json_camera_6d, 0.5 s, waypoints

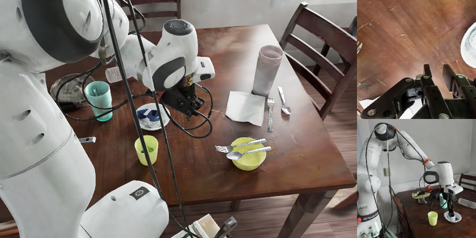R 21 -27 1008, 6 56 83, -84 -42 34, 24. Camera 876, 1 -68 -73
{"arm": {"position": [0.021, -0.027, 1.008], "rotation": [-0.543, 0.715, -0.441, -0.838, -0.423, 0.345], "gripper": 0.024}}

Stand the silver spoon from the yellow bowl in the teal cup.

{"arm": {"position": [0.177, 0.019, 0.988], "rotation": [-0.846, 0.161, -0.509, -0.478, -0.651, 0.589], "gripper": 0.023}}
